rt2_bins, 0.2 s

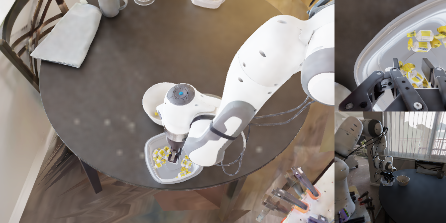R 502 207 21, -1 0 -100, -48 88 0, 40. Camera 163 580 1082, 38 -37 -85, -69 -72 0

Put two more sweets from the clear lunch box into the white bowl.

0 128 128 128 128 128 128 139
